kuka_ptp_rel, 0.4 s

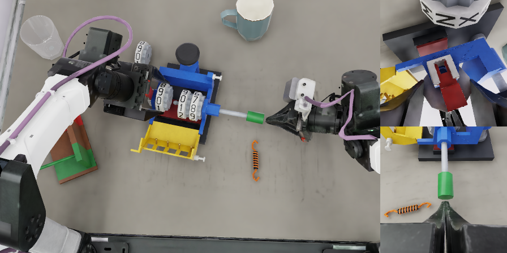R joints 14 86 36 12 -57 -36, 291 -99 87, 21 92 -34, 97 -22 1, 0. L joints -12 96 67 -41 17 -91, 341 143 94, 24 -35 -91, 93 -19 32, 62. Camera 14 6 891, 31 8 -95, 3 -100 -7

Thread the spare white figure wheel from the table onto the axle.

L: PTP_REL {A1 -0.06, A2 0.17, A3 -0.61, A4 0.78, A5 -0.02, A6 -0.06}
L: GRIP(20.5)
